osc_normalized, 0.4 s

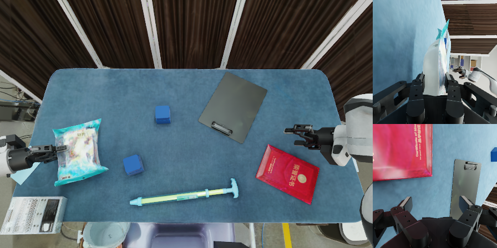R 497 -433 82, 26 58 -77, 30 71 63, 82. L 397 434 97, 36 -89 -28, 9 -26 96, 32. Camera 223 -23 831, 38 1 -92, 5 -100 1

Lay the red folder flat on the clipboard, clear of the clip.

[-0.001, 0.003, 0.001, -0.001, 0.003, 0.002, -0.94, 0.000, 0.000, 0.000, 0.000, 0.000, 0.000, 1.00]
